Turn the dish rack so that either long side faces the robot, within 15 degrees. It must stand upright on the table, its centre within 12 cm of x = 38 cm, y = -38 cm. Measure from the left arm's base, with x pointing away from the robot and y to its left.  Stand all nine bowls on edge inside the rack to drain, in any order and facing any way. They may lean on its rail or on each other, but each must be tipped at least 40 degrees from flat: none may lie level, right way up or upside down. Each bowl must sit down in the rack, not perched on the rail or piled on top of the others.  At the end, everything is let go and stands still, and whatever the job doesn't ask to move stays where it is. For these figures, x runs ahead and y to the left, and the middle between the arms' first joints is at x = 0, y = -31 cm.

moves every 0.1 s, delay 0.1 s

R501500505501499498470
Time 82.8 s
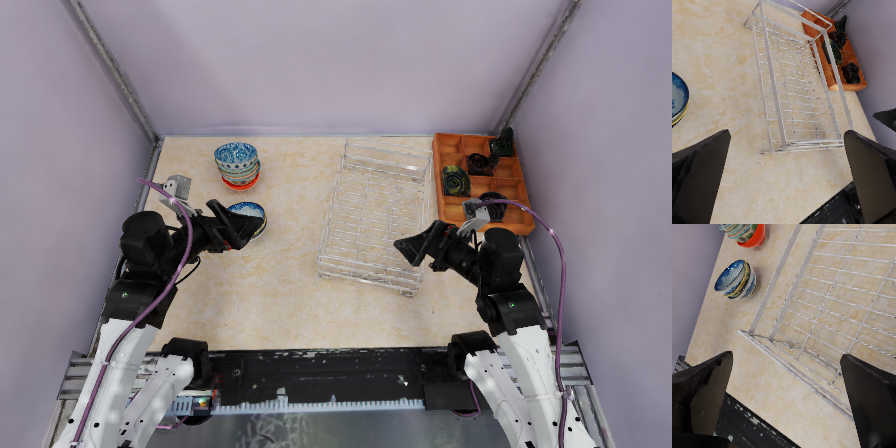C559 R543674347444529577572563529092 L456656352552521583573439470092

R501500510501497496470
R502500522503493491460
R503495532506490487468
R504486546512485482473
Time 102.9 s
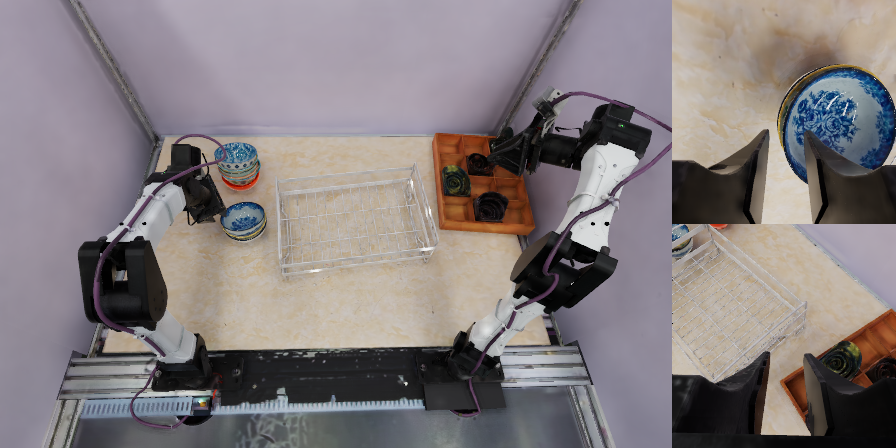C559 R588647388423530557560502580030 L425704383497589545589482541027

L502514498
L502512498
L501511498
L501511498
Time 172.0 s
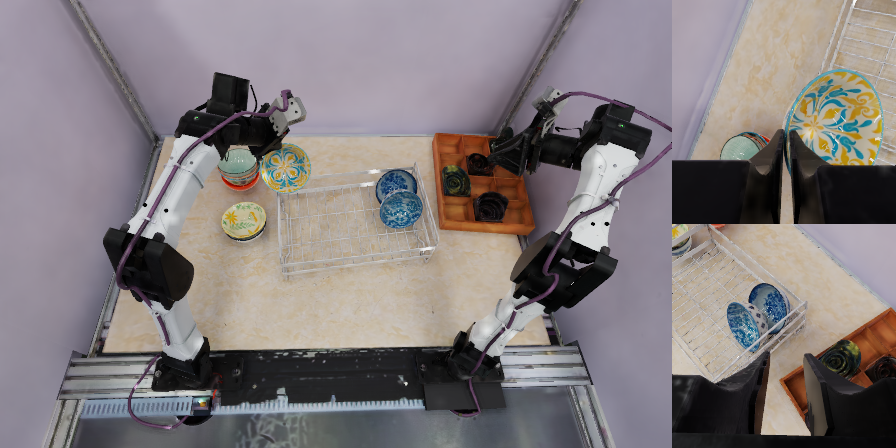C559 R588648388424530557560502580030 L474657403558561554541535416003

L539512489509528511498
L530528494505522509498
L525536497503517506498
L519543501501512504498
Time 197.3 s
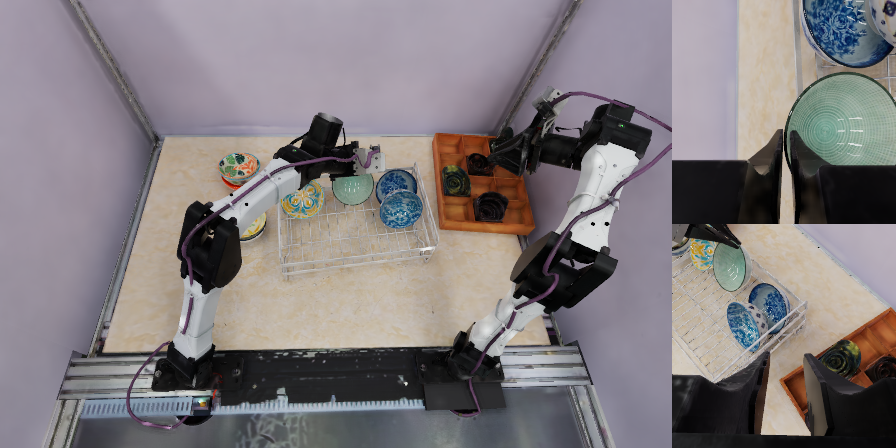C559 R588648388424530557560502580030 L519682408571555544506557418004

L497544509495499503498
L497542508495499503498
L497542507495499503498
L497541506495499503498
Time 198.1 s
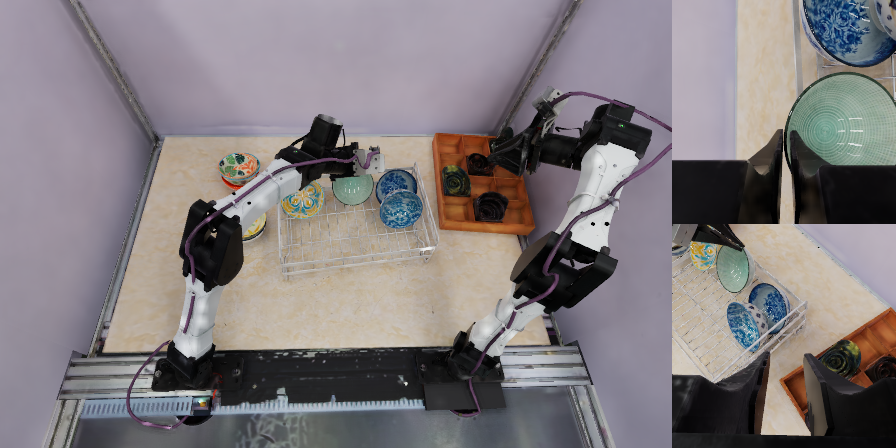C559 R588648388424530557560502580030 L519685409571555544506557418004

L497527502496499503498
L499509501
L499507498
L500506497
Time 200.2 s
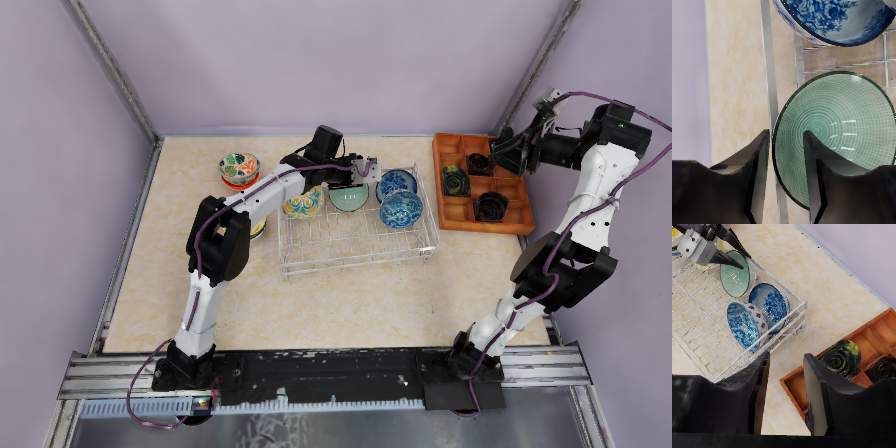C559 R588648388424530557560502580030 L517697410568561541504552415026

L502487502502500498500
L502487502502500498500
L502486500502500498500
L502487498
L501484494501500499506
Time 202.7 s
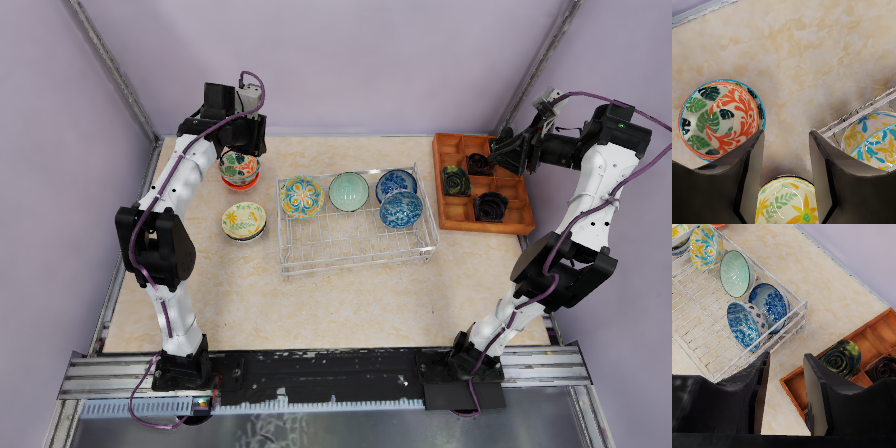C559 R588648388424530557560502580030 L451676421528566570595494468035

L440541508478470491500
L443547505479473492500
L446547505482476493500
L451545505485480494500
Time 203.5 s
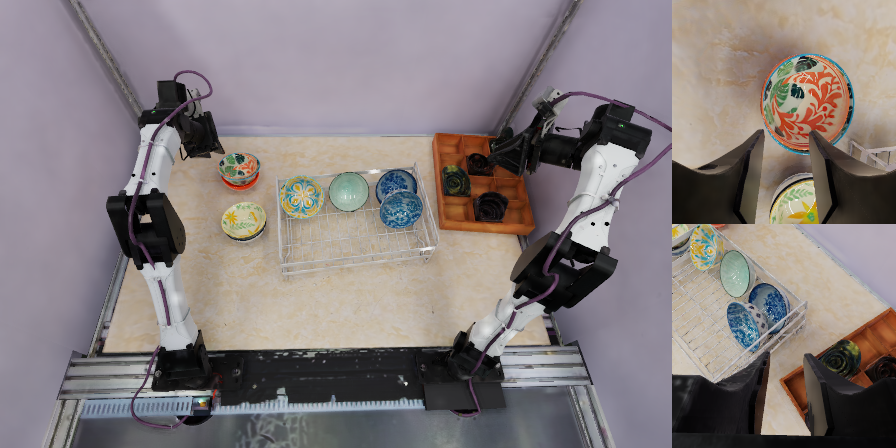C559 R588648388424530557560502580030 L419690426510579560596476516035

L483526502494494499500
L489521502495496500500
L492519501496497500500
L493518500496498500500
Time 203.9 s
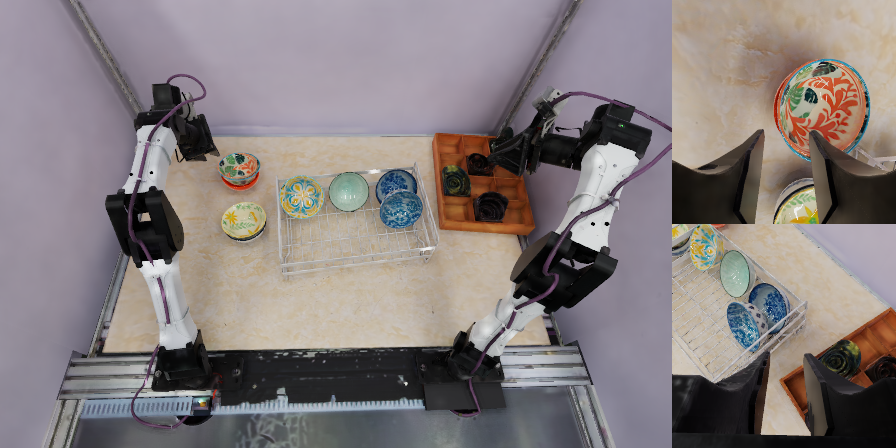C559 R588648388424530557560502580030 L416693427509581559594474521035

L494518499496498500500
L494518499496499501500
L494518499496499501500
L494518499496499501500
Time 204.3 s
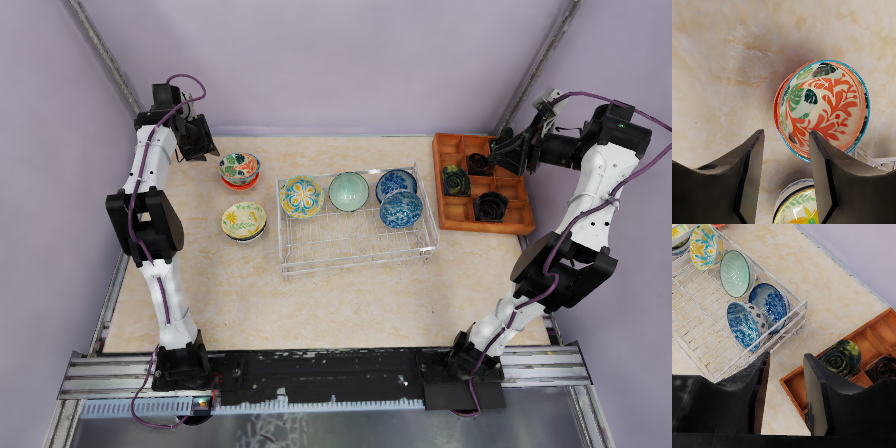C559 R588648388424530557560502580030 L416694427509581558594474522035

L495514499497499501500
L496508499
L498502499
hold
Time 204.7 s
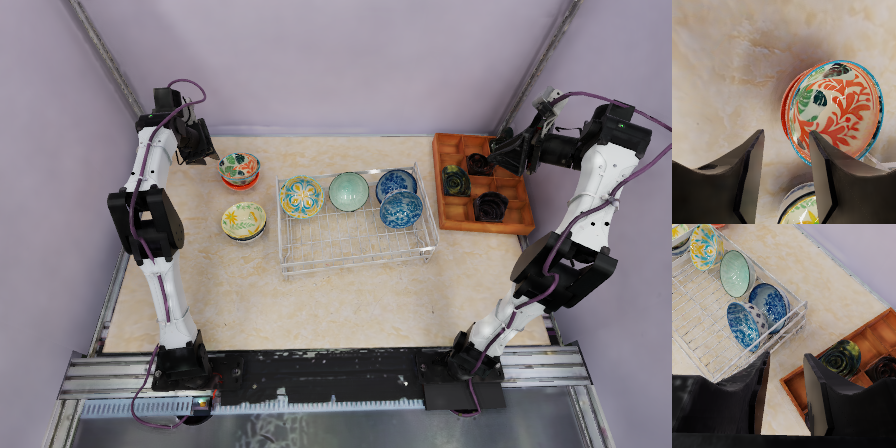C559 R588648388424530557560502580030 L415698427508582556594475524035

hold
hold
hold
hold
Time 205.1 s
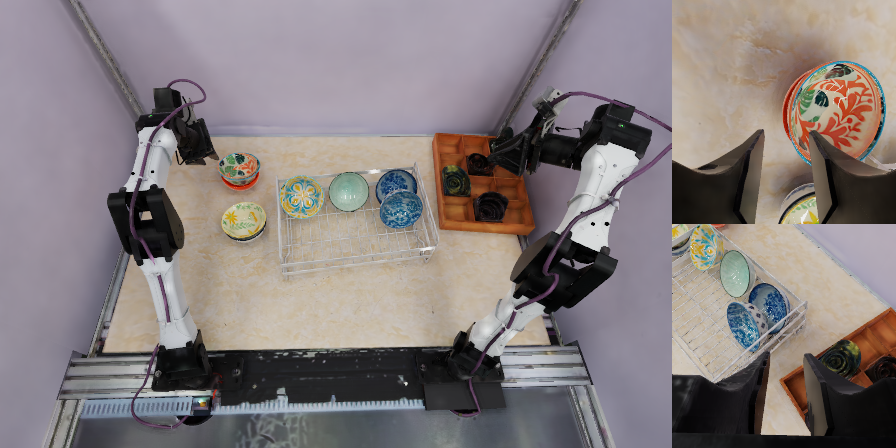C559 R588648388424530557560502580030 L414698427507583556594475524035

hold
hold
hold
hold
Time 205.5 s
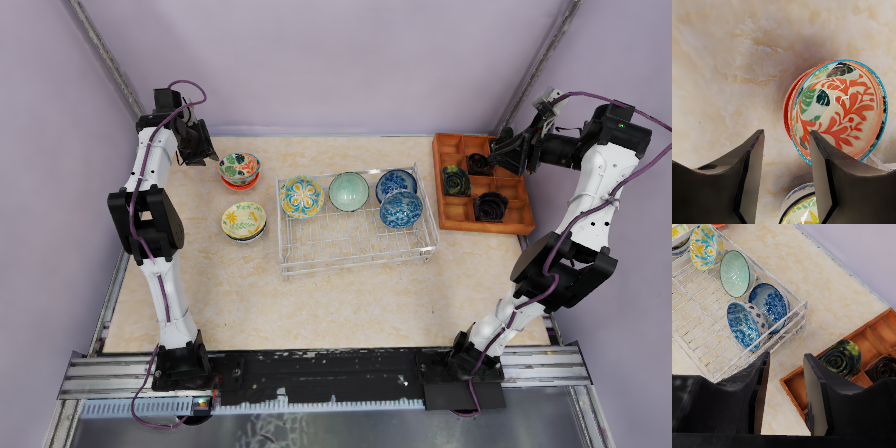C559 R588648388424530557560502580030 L414698427508583555594475524035

L501498500
L502501501
L502504502500500499500
L504510505499500498500
L506515508499500497500
L506514508499500497500
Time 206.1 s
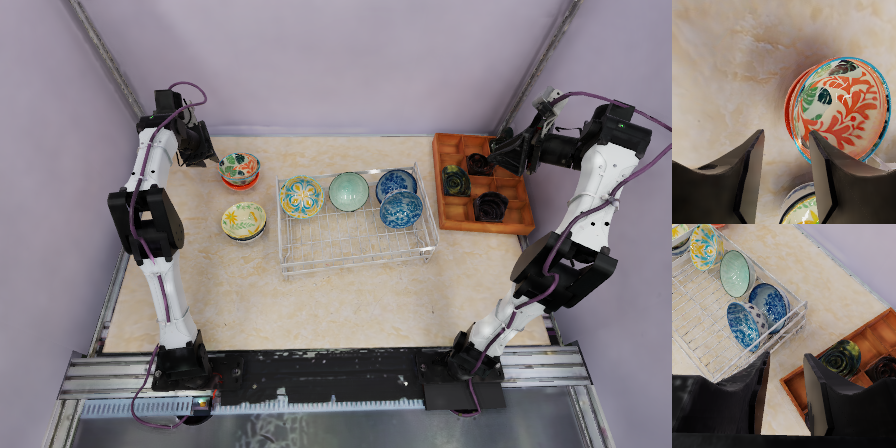C559 R588648388424530557560502580030 L414700426508584554594475525035

L508517509500500497500
L509515509501500496500
L509512509502500496500
L509514506501500496500
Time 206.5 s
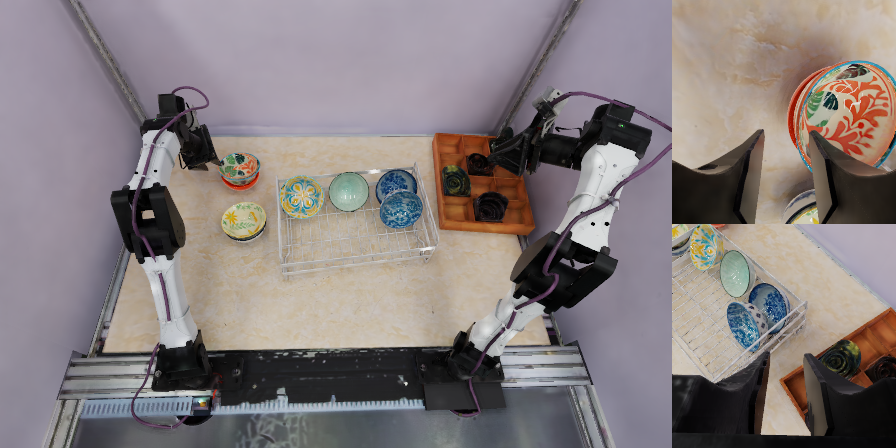C559 R588648388424530557560502580030 L414704427508584553594475525035

L510515505500500497500
L510514504500500497500
L510513505
L510513504
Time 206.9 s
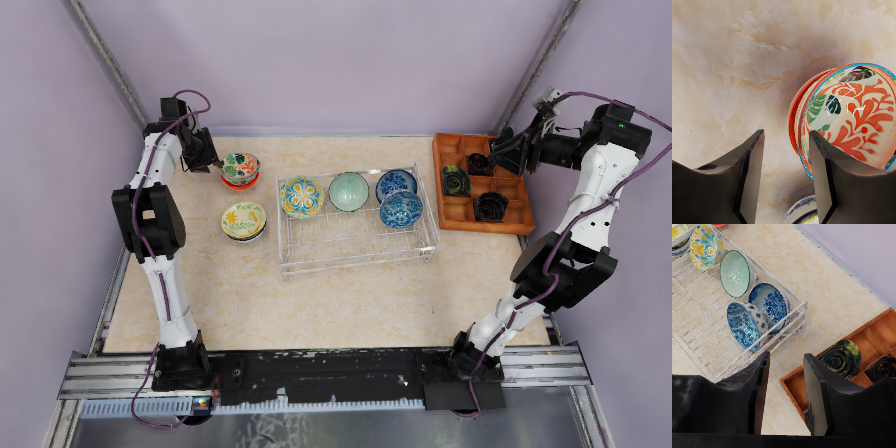C559 R588648388424530557560502580030 L415707427508584553593475526035

L510512504
L509510504
L508507504
L508504505
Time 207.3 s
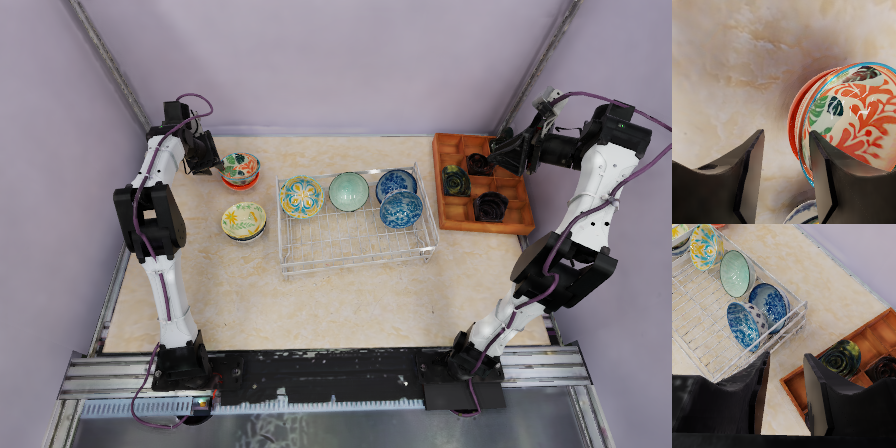C559 R588648388424530557560502580030 L416709427509585553593474526035

L507504504
L507503504
L507503504
L507504503
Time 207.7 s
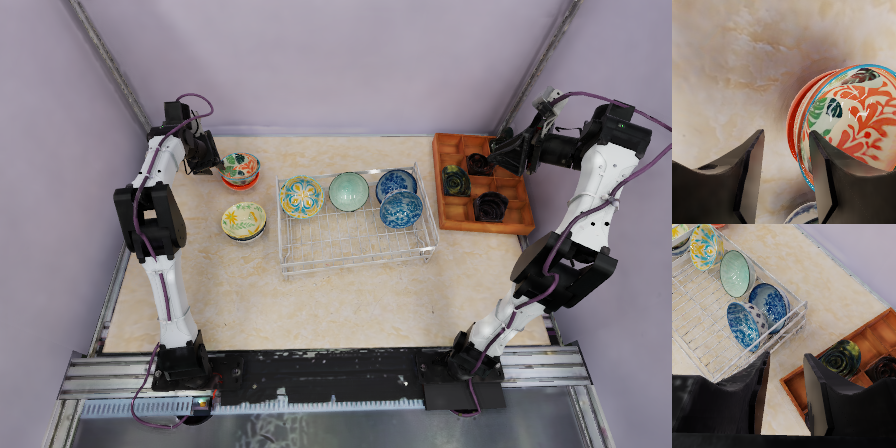C559 R588648388424530557560502580030 L416709427509584553593474526035

L505504502
L503503501
hold
hold
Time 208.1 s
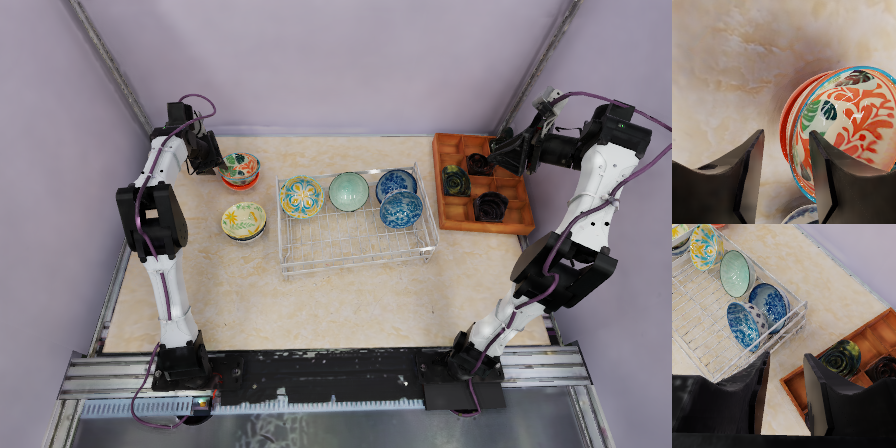C559 R588648388424530557560502580030 L418710428510584553593473526035

hold
hold
L499499500500500500466
L499500500500500500466
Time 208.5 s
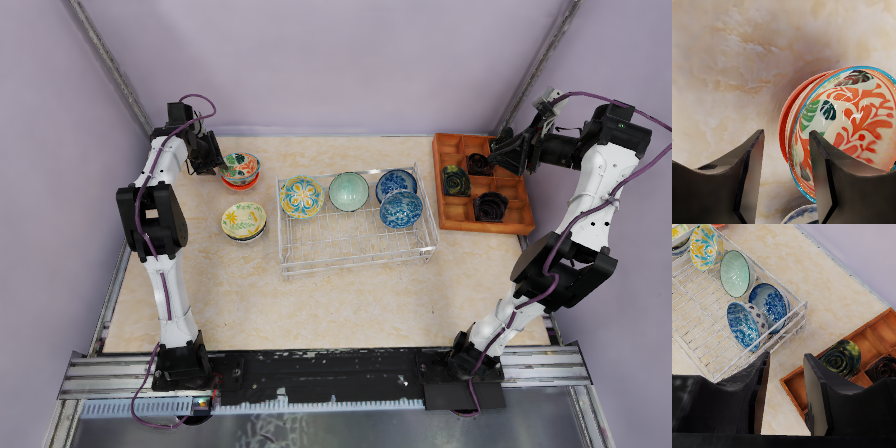C559 R588648388424530557560502580030 L418710428510584553593472526029

L499500500500500500478
L498500500500499501495
L498500500500499501494
L498500500500500501494
L497500500
L498500500
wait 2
L499497500
L499495500
L500489501
L500482501
L501470502
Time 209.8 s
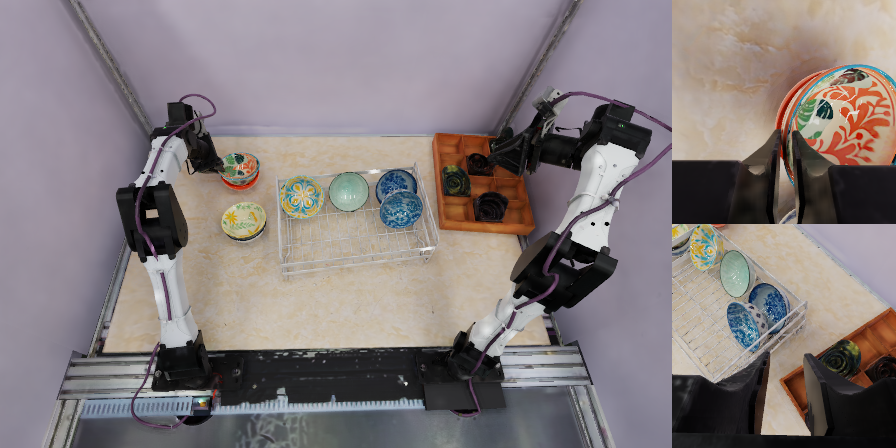C559 R588648388424530557560502580030 L418710428511584553593472525007

L501458502502500501494
L506440502506502501494
L509425501510504500494
L513413497515507501494
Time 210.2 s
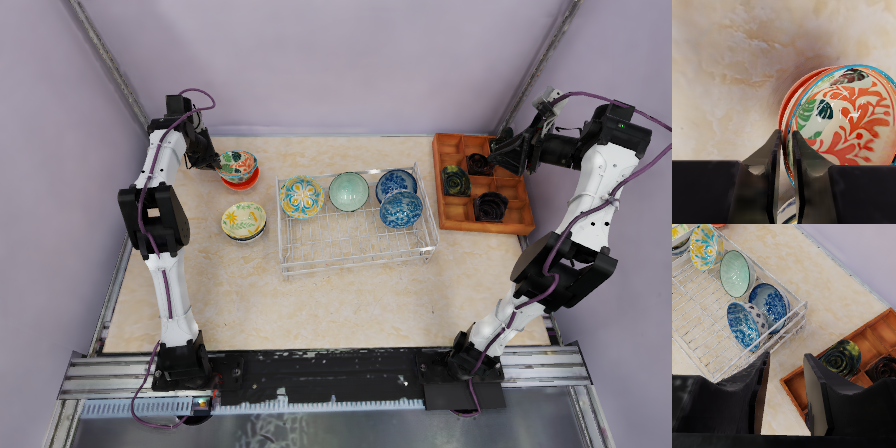C559 R588648388424530557560502580030 L417705428508586550593475527007

L519404493518509501494
L526395487523513503494
L531382484529515504494
L538380482533519506494
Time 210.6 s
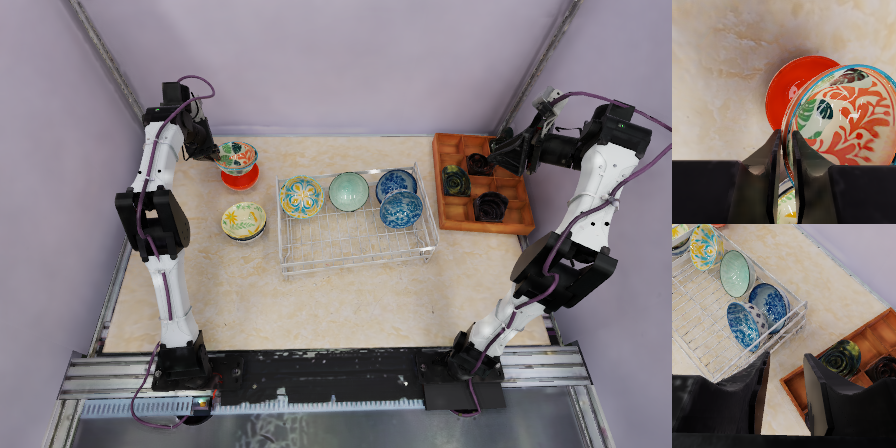C559 R588648388424530557560502580030 L420693426509584554595477520007

L542386482534522508494
L549403486533526511494
L554420487531528513494
L560436487528530515494
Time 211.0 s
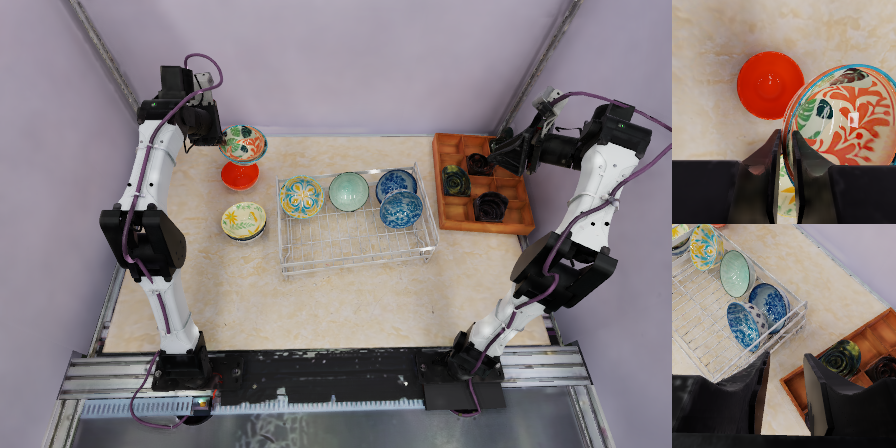C559 R588648388424530557560502580030 L433670419514572567599484496007

L563443486527532517494
L564443486528532518494
L563441486529533519494
L562438485529533518494
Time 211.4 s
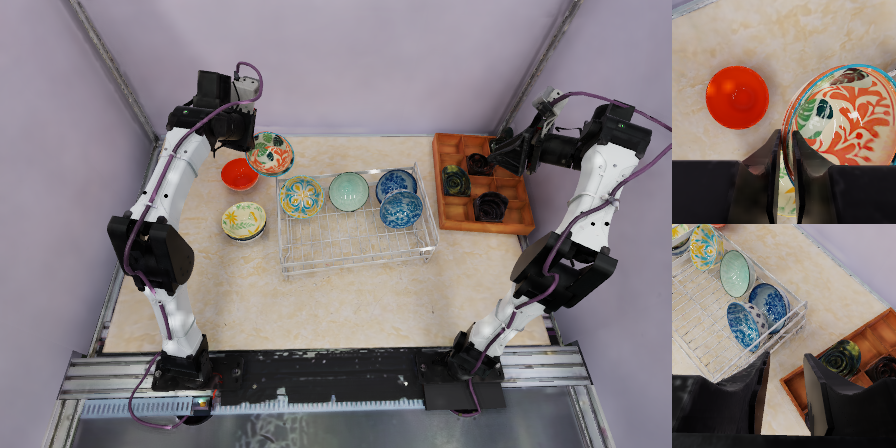C559 R588648388424530557560502580030 L454668413525570567593503463007

L561437485530532518494
L560436485529532517494
L561434486530532516494
L559435486529531515494
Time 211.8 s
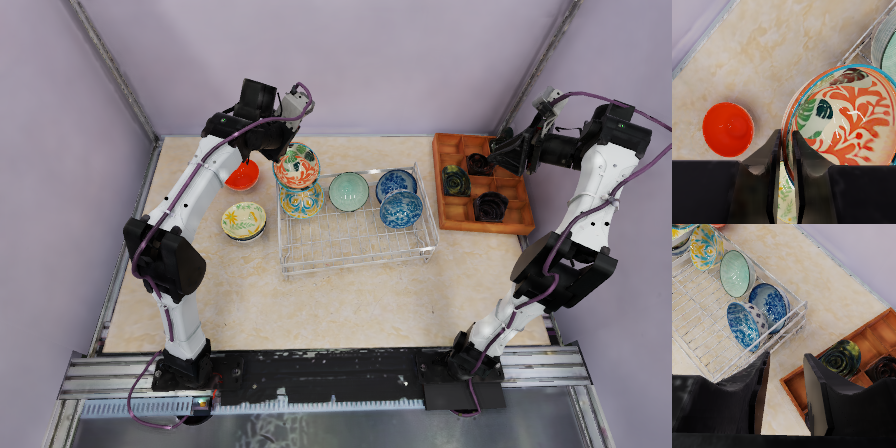C559 R588648388424530557560502580030 L475665407535568564571526435007

L558443487527530514494
L553461487524527514494
L550478488520525514494
L545492488518521512494
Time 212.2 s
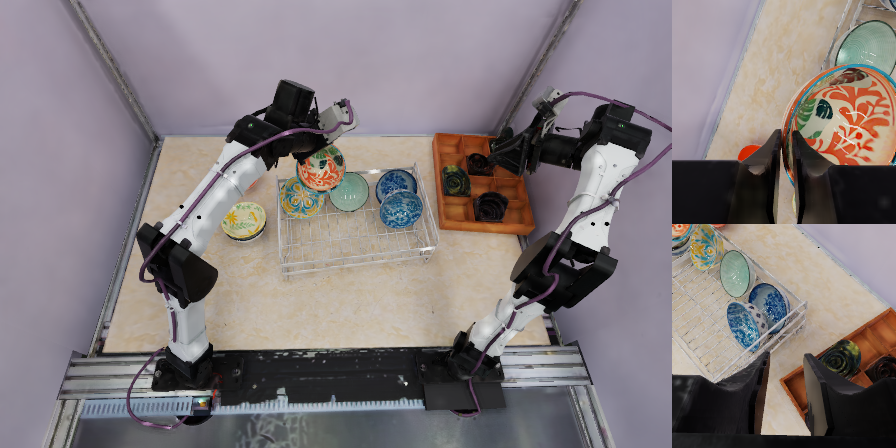C559 R588648388424530557560502580030 L495657400545563563542547422007

L542498489518519509494
L538505490517516506494
L537506491518514503494
L535496494519512499494
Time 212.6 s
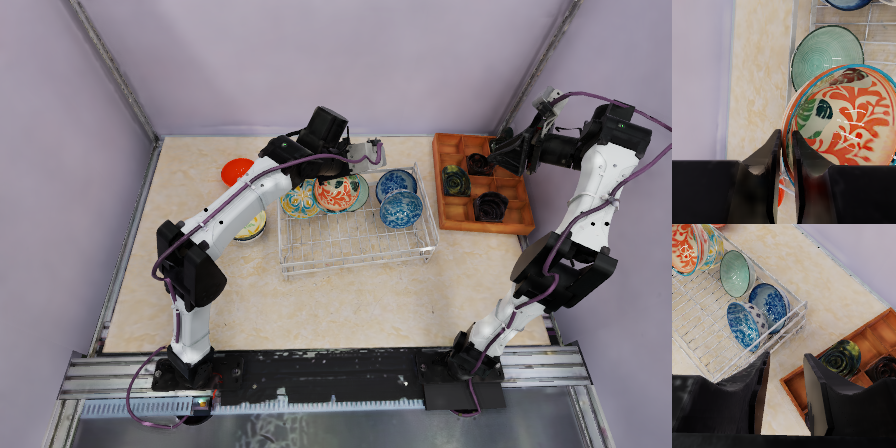C559 R588648388424530557560502580030 L507670393547569555517554417007

L534487497520511495494
L531475500520509492494
L528469503520507491494
L522463506518505491494
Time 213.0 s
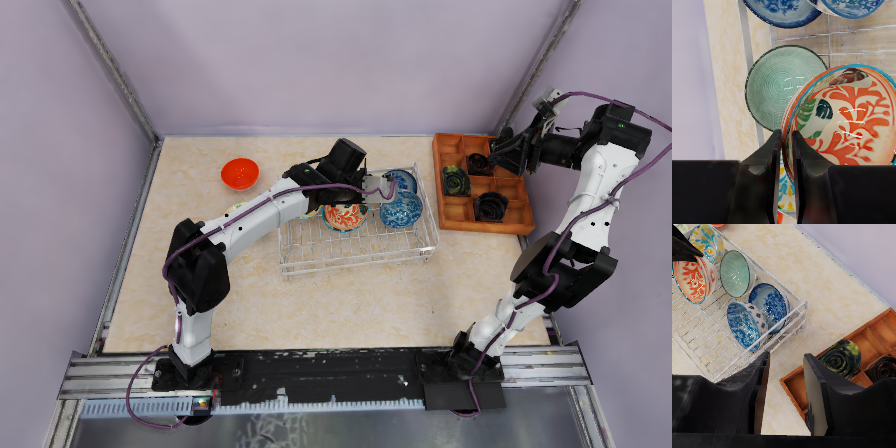C559 R588648388424530557560502580030 L515683387548571552503557418007

L518460507517504490494
L513457508515503490494
L509458509513501491494
L507457508512501491494
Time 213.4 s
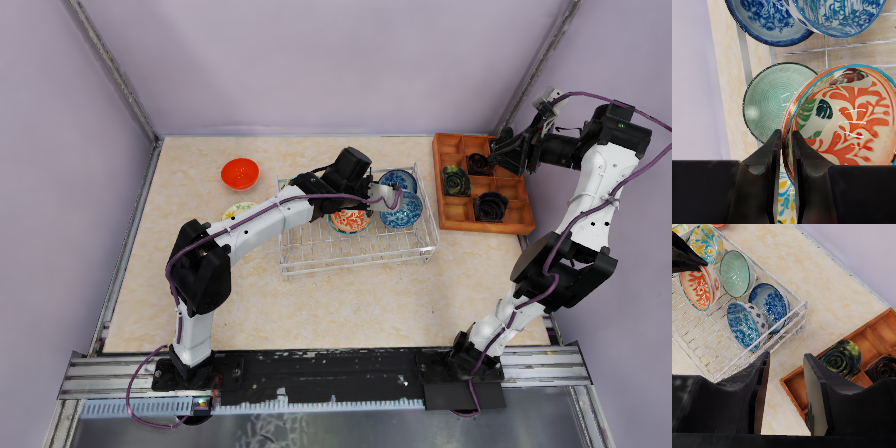C559 R588648388424530557560502580030 L518685387550568553500561421007

L508456508512501491494
L508456508512501491494
L508456508512501491494
L507458507511501491494
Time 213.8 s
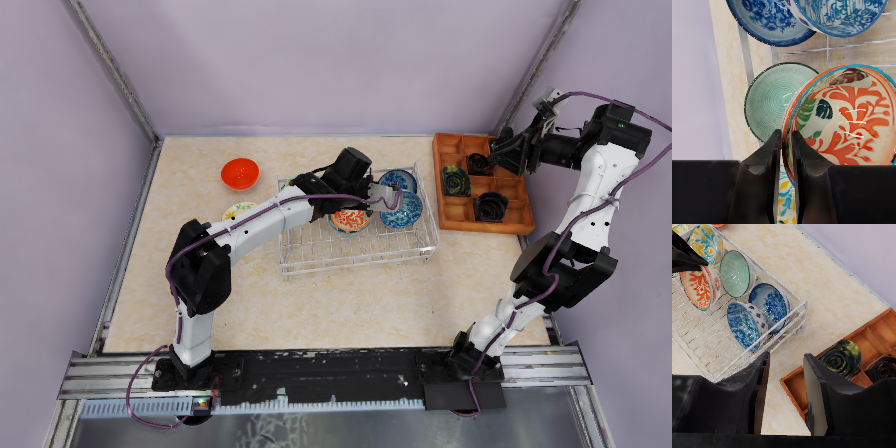C559 R588648388424530557560502580030 L519684387550568554500562422007

L506461505509500491494
L504466504507500493494
L503477503505500495494
L502491502502500498494
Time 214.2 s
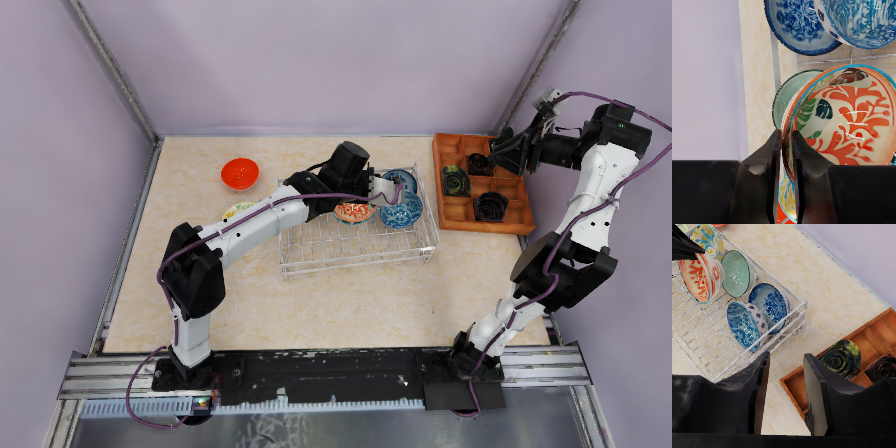C559 R588648388424530557560502580030 L520675388555560559504568427007

L502501502
L501504501
L501504501
L501505500
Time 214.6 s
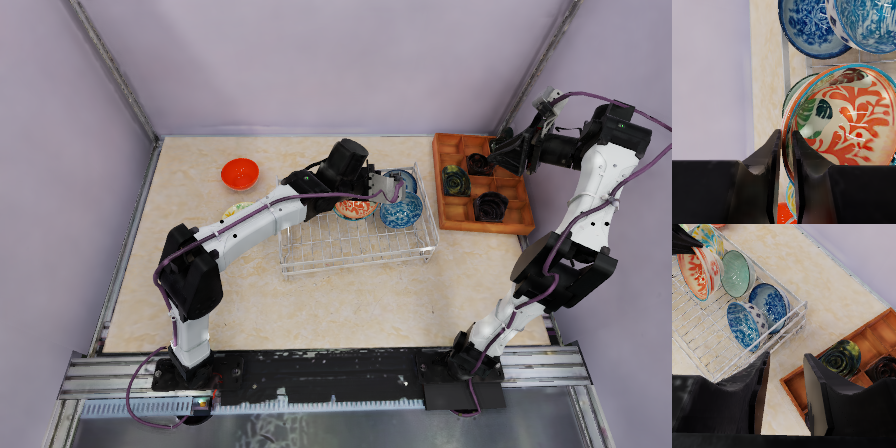C559 R588648388424530557560502580030 L520672389556557560505570428007

L501507500
L500508500
L500508500
L500508499
L500508500
L500508499
L500511500
L500513501
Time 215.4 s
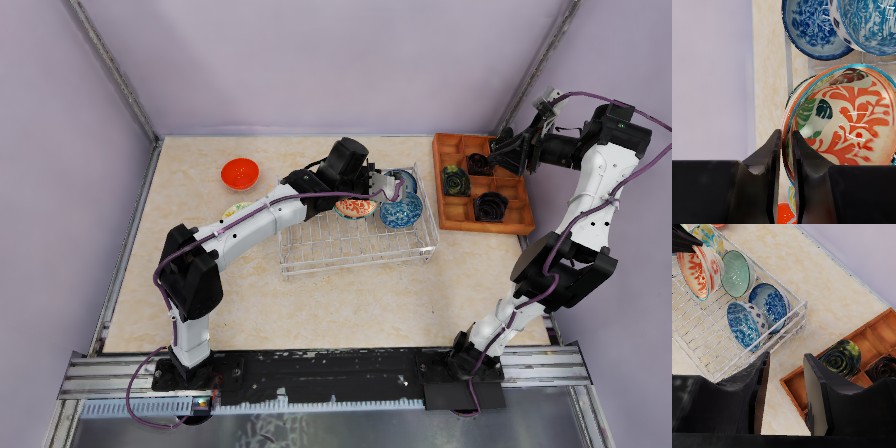C559 R588648388424530557560502580030 L520672389556557560505570429007

L499520503499499500494
L499526505
L498533507499497499494
L497538508499497500494
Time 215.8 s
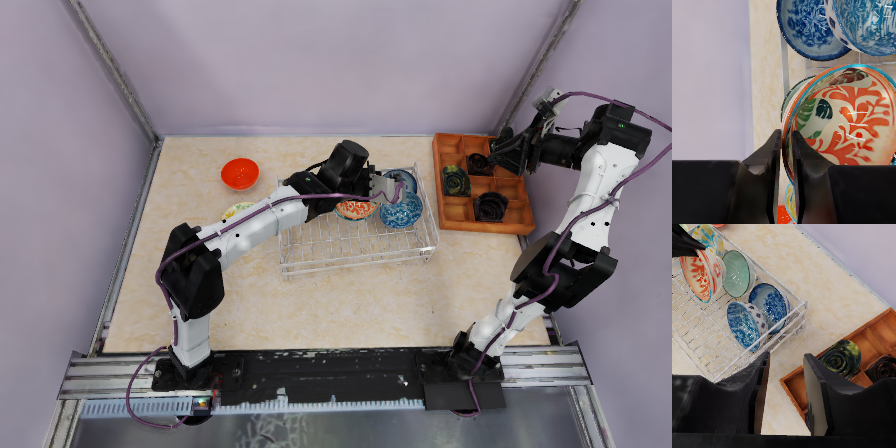C559 R588648388424530557560502580030 L521675389556557560505570428007

L498538509499497499494
L497535510500497499494
L497525510500497498494
L496520512500497498494
